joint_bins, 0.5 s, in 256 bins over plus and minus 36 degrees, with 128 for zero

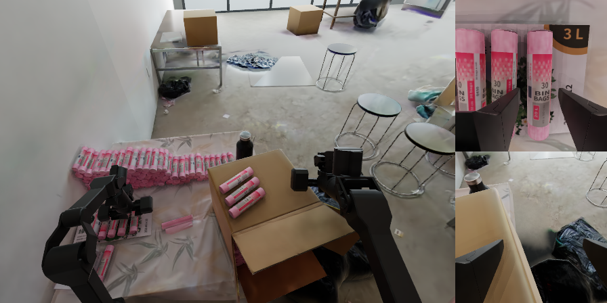R joints -1 69 76 -44 0 1, 356 -292 295, 80 -2 -60, -3 -100 -1, 86. L joints 12 107 76 -53 -1 0, 356 359 45, 11 4 -99, 21 -98 -1, 40. Camera -61 -25 819, 71 1 -71, 0 -100 -1

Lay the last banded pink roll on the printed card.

128 128 128 128 128 128 255 132 119 122 121 120 136 131
